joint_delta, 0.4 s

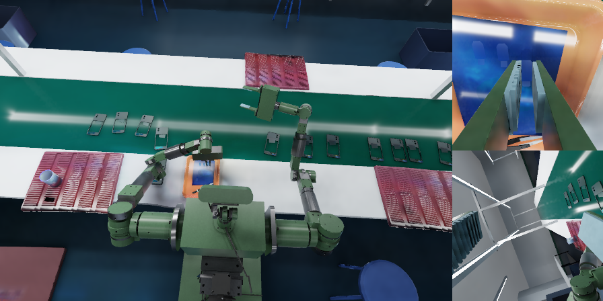R joints 155 -88 -90 -78 73 82 76, 599 -63 385, 34 94 -8, -35 5 -93, 86. L joints -139 -91 153 -105 -51 121 -92, 414 104 39, 0 0 -100, 11 -99 0, 10. Camera -193 2 1247, 50 1 -87, 5 -100 2

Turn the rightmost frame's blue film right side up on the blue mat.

R499498498499498499501500 L497506507490491496613497
